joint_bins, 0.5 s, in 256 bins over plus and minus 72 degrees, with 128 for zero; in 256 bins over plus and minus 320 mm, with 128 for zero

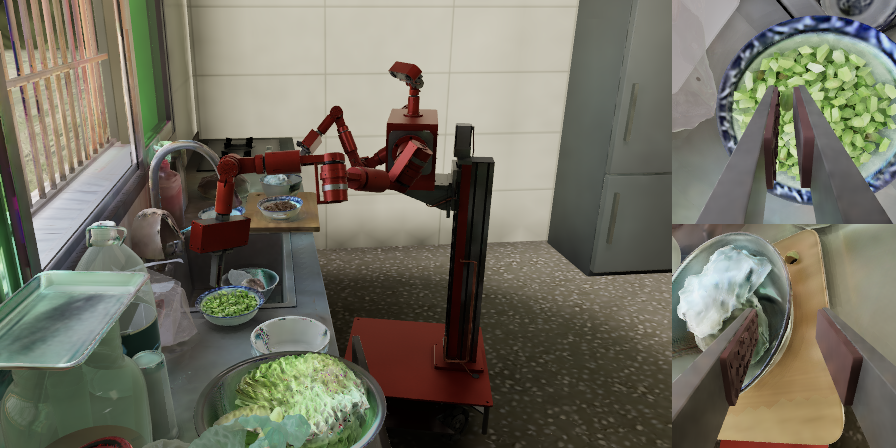R joints 145 -77 -72 -95 32 120 3, 565 -344 143, 57 37 -73, 10 -92 -39, 35. L joints -31 33 44 -55 -108 77 39, 533 744 110, 14 11 -98, -49 -86 -17, 8. Torso joints 589. Base. Head 31 46. Camera 8 2093 784, 14 -93 -34, -99 -15 0

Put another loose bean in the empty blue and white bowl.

128 128 128 128 128 128 128 93 115 129 127 81 132 134 54 17 128 128 128 128 128 128
